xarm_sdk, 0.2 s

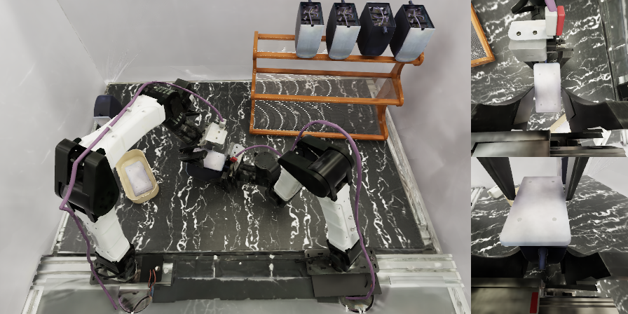R 288 49 48, 34 93 -11, 94 -35 -1, 61. L 291 69 148, -20 -58 -79, -94 34 -2, 59. Camera -139 -20 849, 51 0 -86, -4 -100 -2
right.set_servo_cartesian([287.6, 48.7, 48.1, -174.9, -83.4, 64.7])
right.set_gripper_position(560)
left.set_servo_cartesian([291.0, 68.8, 148.1, -178.4, -38.0, -111.1])
left.set_gripper_position(546)

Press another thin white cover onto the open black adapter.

right.set_gripper_position(372)
left.set_servo_cartesian([291.8, 69.0, 147.4, -178.6, -38.2, -111.0])
left.set_gripper_position(369)
